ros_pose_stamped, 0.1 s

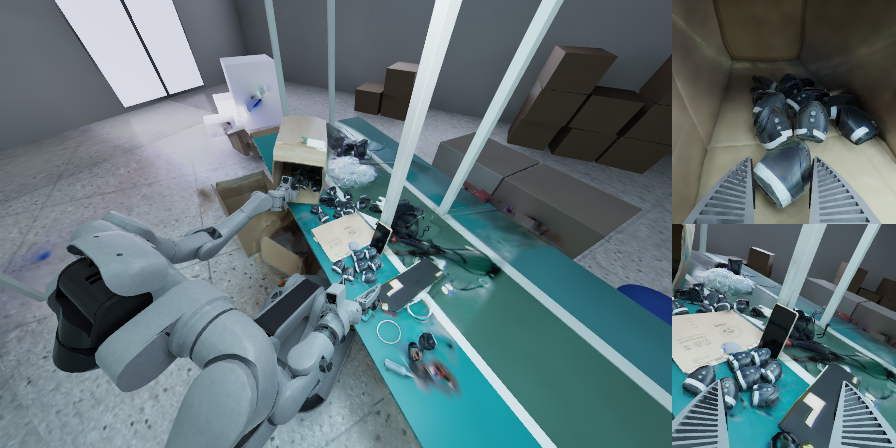R 356 -255 186, 92 1 -40, 14 -94 31, 119. L 759 364 69, 77 39 -51, 37 -92 -14, 62. Camera -2 -358 871, 59 33 -73, 50 -87 1
right_pose: {position: {x: 0.3559, y: -0.2553, z: 0.1855}, orientation: {x: 0.823, y: 0.144, z: 0.542, w: 0.091}}
right_gripper: {position: 0.1187}
left_pose: {position: {x: 0.7592, y: 0.3635, z: 0.0694}, orientation: {x: -0.859, y: -0.130, z: -0.471, w: 0.153}}
left_gripper: {position: 0.0617}

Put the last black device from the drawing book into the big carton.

left_pose: {position: {x: 0.7691, y: 0.3701, z: 0.0707}, orientation: {x: -0.857, y: -0.133, z: -0.473, w: 0.156}}
left_gripper: {position: 0.0583}
